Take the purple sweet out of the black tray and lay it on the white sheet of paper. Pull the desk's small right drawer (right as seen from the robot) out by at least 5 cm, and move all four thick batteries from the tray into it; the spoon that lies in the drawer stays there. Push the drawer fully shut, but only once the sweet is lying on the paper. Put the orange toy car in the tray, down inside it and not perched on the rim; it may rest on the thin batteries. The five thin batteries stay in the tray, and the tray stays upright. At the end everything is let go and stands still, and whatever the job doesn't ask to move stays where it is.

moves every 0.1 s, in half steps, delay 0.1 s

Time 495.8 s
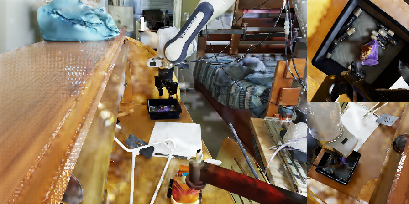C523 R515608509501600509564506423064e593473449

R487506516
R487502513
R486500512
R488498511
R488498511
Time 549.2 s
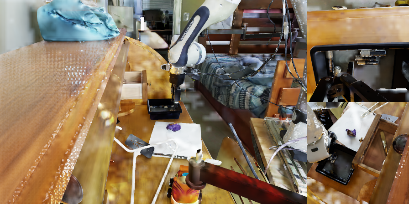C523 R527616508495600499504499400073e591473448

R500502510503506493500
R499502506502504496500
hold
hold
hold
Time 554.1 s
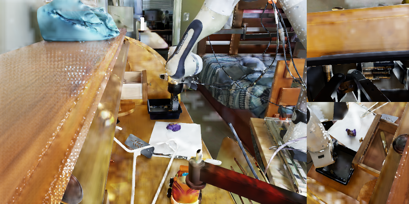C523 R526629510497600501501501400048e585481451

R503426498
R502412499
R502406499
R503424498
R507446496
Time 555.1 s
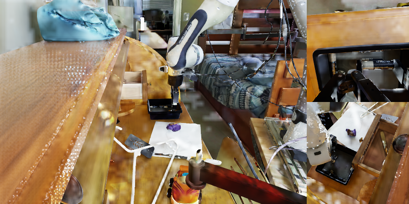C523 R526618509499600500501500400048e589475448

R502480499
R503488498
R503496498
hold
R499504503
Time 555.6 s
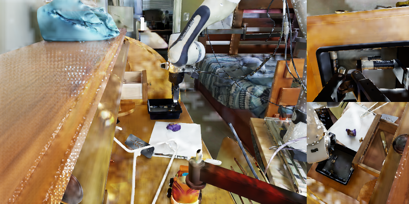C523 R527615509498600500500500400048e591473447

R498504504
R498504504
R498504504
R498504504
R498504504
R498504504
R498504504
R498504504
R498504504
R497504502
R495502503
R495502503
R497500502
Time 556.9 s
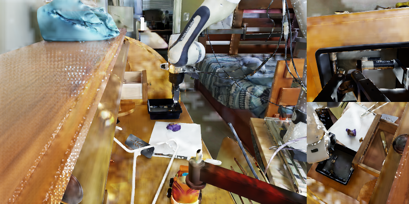C523 R527615509498600500500500400048e591473447

hold
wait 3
R486486493498498508490
R471472489498498518490
R444450478497496531490
R425428468497494546490
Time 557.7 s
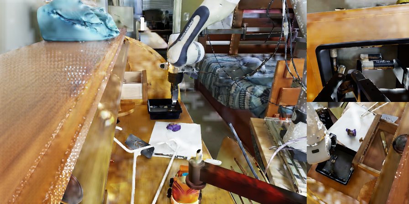C523 R523614509494600500500500400048e592472447

R424408462499494552490
R433398458498494554490
R453386452500494553490
R469378451503492554490
R490368449504492553490
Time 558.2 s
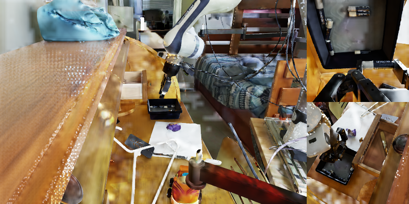C523 R507600503465594496502497400048e599468447

R506362448504494553490
R509360448505494547490
R507364447506494544490
R479376444506494530490
R454390442506496515490
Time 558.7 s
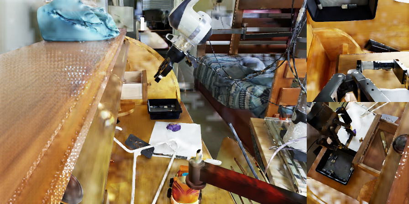C523 R500573495435576494506498400048e612459440

R433428451504498507490
R421464462
R414492476
R410518491
R403534500
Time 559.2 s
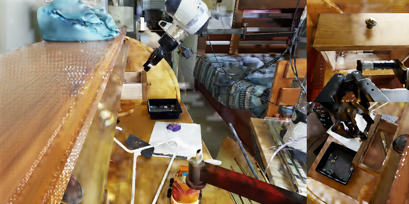C523 R487562486433574493509499400048e612459437

R401540504
R405552506
R410556506
R432548507
R444548506
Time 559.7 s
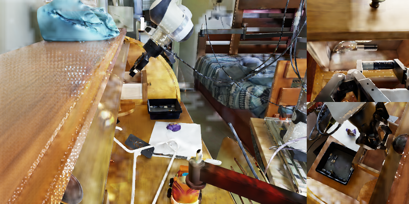C523 R471570485434575493509498400048e601465443

R454544507
R460542505
R465536505
R471532503
R475528502
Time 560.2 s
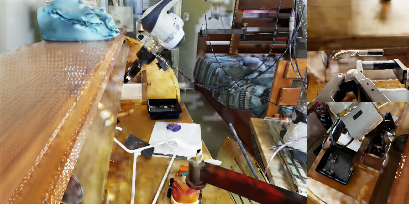C523 R466576485434574493508497400048e594471446

R478524503506502501490
R481522503506502501490
R482520502506502501490
R485520503507502500490
R487520502507500500490
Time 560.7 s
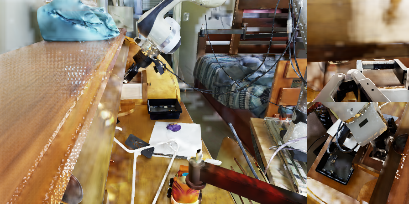C523 R462580485433574493507497400048e591474448

R489516502507500500490
R492510503507500500490
R495508503507502500490
R497506502507502500490
R498506501507502500490
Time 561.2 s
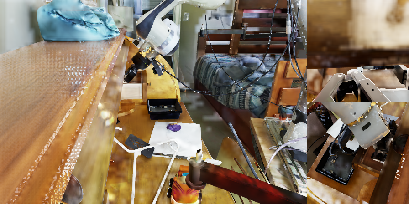C523 R461581486433574493508497400048e590475449

R498506501506502501490
R500504500
hold
hold
hold
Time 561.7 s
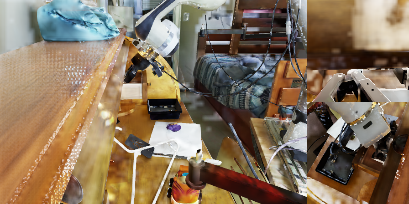C523 R461582486433574495507500400048e589476449

hold
hold
hold
R502500499500500500514
R502500499500500500511
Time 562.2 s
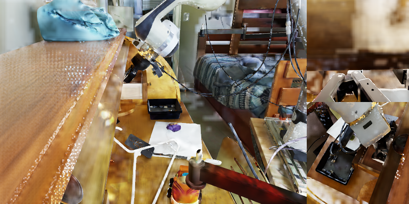C523 R461582486433574495507500400048e589476449

R502500499500500500511
R502500499500500500505
hold
hold
hold
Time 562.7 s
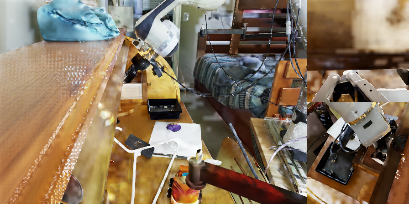C523 R461582486433574496507500400059e590475448

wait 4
R518480502
R533462502
R555436504
R576414502
R595414498
R608424495
R608442492495498496500
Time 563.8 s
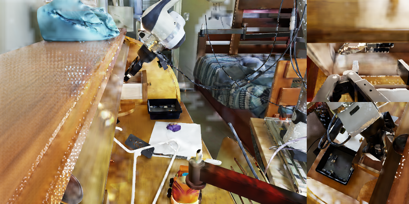C523 R470571489432573498505502400059e598468445

R613458492495496496500
R613468492495496496500
R612472494496496498500
R610486505496496498464
R608498514497496499464
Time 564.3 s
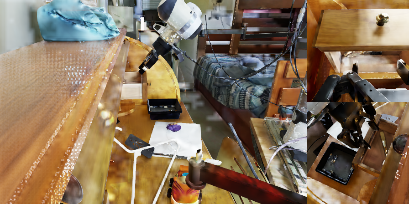C523 R485566490433574497506502400058e609460440

R601508521496496501467
R588526530496498501476
R575538536497498499484
R563546540497498499492
R545558542500498493500
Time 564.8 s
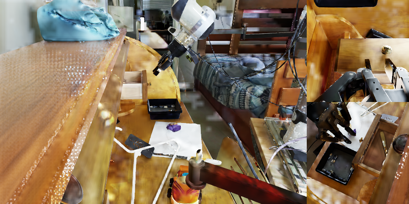C523 R503572497434575498505502400023e615458439

R529568546504502488500
R515576548506502484500
R504586553508504480500
R497588560510504479500
R491588562510508479500
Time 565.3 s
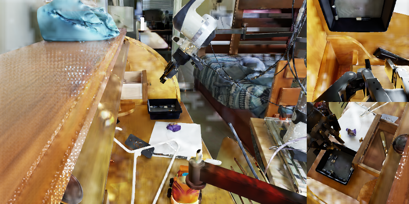C523 R510583504440580502505506400023e611460443

R489590563510510479500
R489590563510510479500
R491588562511510481500
R494586562511510481500
R494578559510510483500
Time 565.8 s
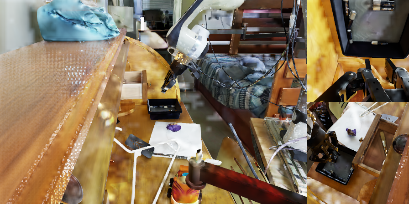C523 R512599513452587510503513401023e602468451

R495568554509510484500
R493556546508510487500
R491540537508508490500
R490532531506508491500
R490526528506506494500
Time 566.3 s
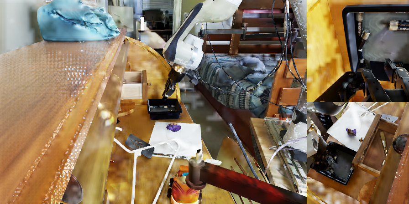C523 R514611520461591516501518402023e594475454

R489522527504506495500
R491520526504506495500
R492520524504506495500
R492520524504506495500
R491520523504506495500
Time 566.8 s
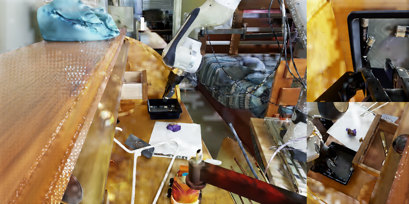C523 R514614523463591518500520402023e591477455

R491516518502506496500
R490510517502504496500
R487506513
R489502512
R488502511
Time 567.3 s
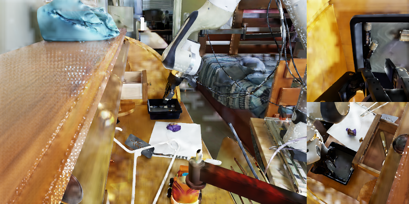C523 R514616524465592519500521402023e589479455

R490502509
R491502508
R493504504
R497504502
hold
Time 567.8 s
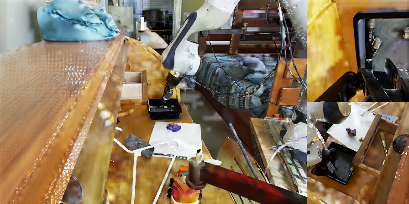C523 R513616525466592521499522402023e588480454

hold
hold
hold
R501498497
hold
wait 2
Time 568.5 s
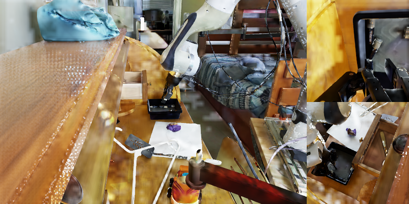C523 R513616525466592520498521402023e587480455

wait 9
R501506502
R502518503
R502528506
R502536506
R499542506
R496544508
R494534509
R492532510
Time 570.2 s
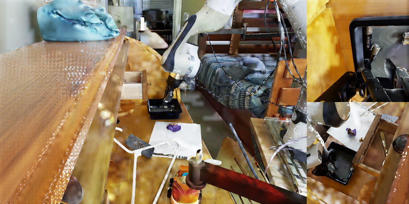C523 R514621525466592518498518402023e587482457

R492530510507498503500
R492528510507498503500
R495532511506500501500
R496534512
R495532511
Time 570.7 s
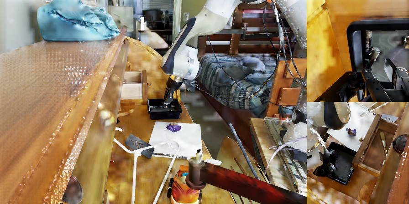C523 R514624525466592518498519402023e587484459

R492526510506500501500
R494520509506500501500
R494516509507500503500
R495514511507500503500
R497514509
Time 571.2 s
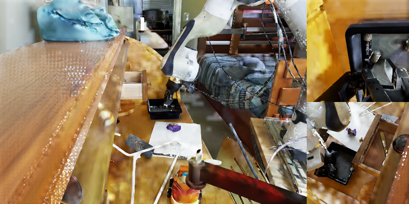C523 R513625525466592519498520402023e586485460

R498514508
R497510507
R497506502
hold
hold
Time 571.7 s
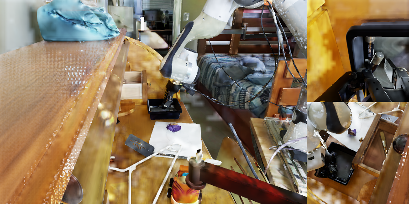C523 R513626526465591521498521402023e586487462

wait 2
R502504492494504499500
R502506484490508500500
R502506477484512498500
R501508470480516499500
R501508470482512498500
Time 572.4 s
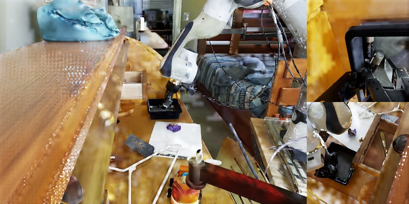C523 R513627526465592519495519402023e586487461

R503508472486508497500
R505508472489506498477
R505508472491504497477
R506506474491504497480
R507506478492504496487
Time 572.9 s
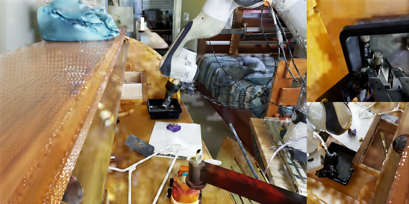C523 R512627526465592518492516402013e585487461

R507506478492504496488
R507506478493502497488
R508506480493502497490
R508506480493500497490
R508506480493500497490
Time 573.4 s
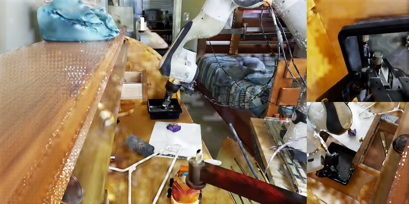C523 R512627525466592518491515402013e585487460

R508506480495500496490
R509490477495500496490
R509474474495500496490
R514454471
R520434472
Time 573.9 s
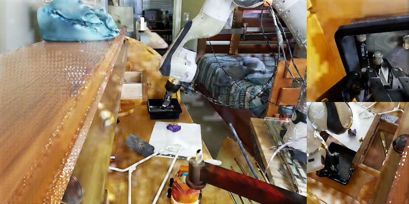C523 R512627524466593516491514401013e585486459

R525418476
R529408478
R527424482
R523444484
R519462489
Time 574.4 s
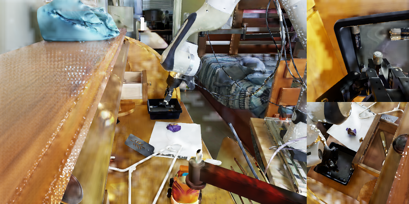C523 R514617521467593515491513401013e588479453

R514474493
R511478495
R505484497
R499490498
R498496501
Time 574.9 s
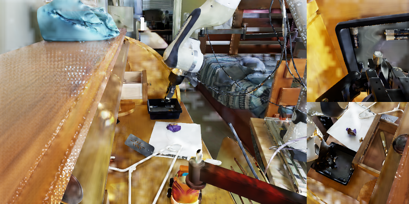C523 R516614520467593515491513401013e590476452

R497500502
R498504504
R498504504
R497504502
R497504502
R497504502
R497504502
R497504502
R497504502
R497504502
R497504502
R497504502
R497502502
R495500503
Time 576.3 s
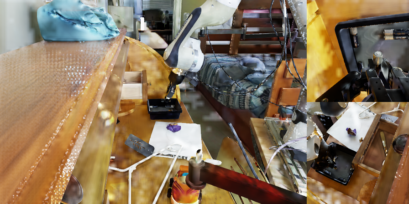C523 R516614519467593515491513401013e591476451

R495500503
R497500502
hold
hold
hold
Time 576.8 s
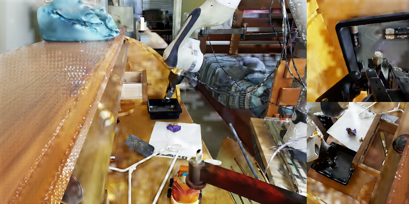C523 R516614520467593515491513401013e591476452

R491480490498496508490
R480460477496494515490
R467428462492488527490
R460396452491484537490
R467368445491482540490
R479354437491480537490
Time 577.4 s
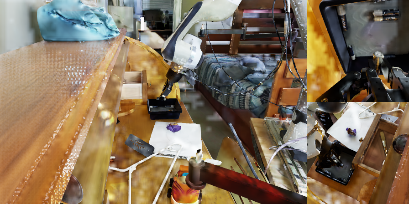C523 R508607514456589509494507400013e596473453

R497348427492480534490
R508348420492480532490
R509352414493482529490
R507356413495482528490
R483370417498486518490
